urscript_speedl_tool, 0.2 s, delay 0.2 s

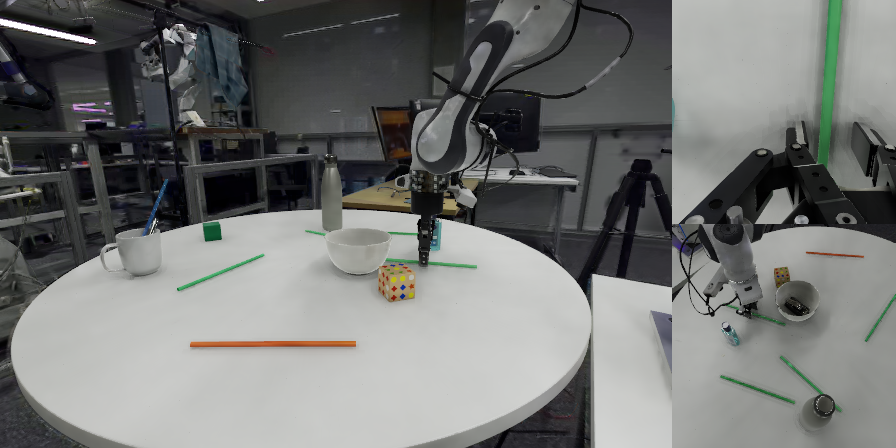R 207 284 769, -1 100 -1, -28 -1 -96, 38. Camera 299, 0 24 97, 100 2 0

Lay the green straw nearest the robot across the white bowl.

speedl(in_tool([0.000, 0.000, 0.002, 0.00, 0.00, 0.00]), a=5)
rq_move(146)
